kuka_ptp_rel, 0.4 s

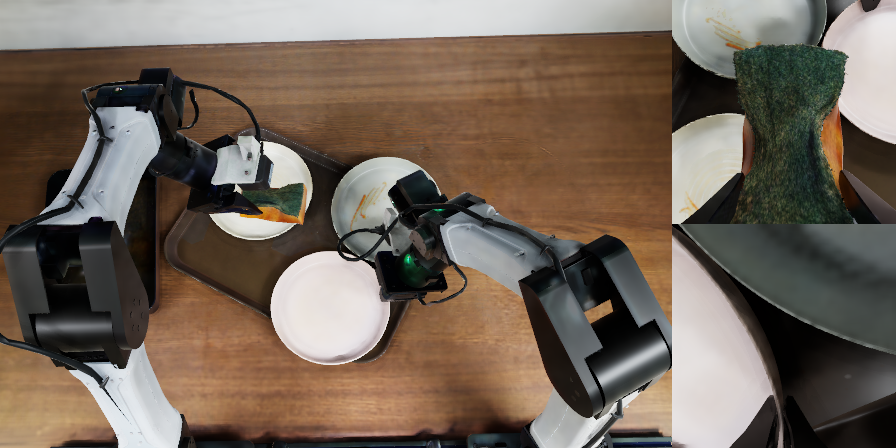R joints 26 106 57 -40 -23 18, 245 -49 25, -16 36 -92, 14 -91 -38, 4. L joints 0 115 93 -72 39 99, 367 144 141, -6 -63 -77, -99 12 -2, 44. Camera 14 15 890, 38 1 -93, -2 -100 -2

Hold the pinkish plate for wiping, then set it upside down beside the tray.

R: GRIP(0.5)
L: PTP_REL {A1 5.35, A2 11.33, A3 11.77, A4 0.94, A5 0.44, A6 -0.72}
L: GRIP(39.6)
